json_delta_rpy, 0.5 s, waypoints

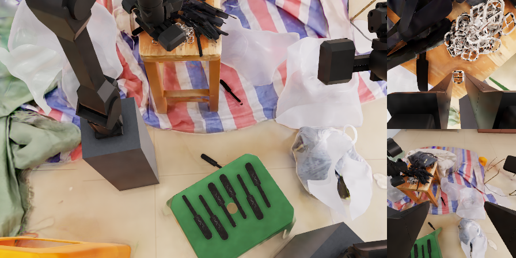R 277 -91 282, 59 48 -65, 63 -78 0, 86. L 267 349 18, 0 2 -100, -28 -96 -2, 16. Camera -145 -42 742, 31 21 -93, 53 -85 -2

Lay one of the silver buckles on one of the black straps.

{"right": {"position": {"x": -0.2, "y": -0.2, "z": -0.2}, "rotation": {"roll": 0.0, "pitch": 0.1, "yaw": 0.0}}, "left": {"position": {"x": -0.3, "y": -0.4, "z": 46.6}, "rotation": {"roll": -0.7, "pitch": -0.1, "yaw": 0.1}, "grip": 0.14}}
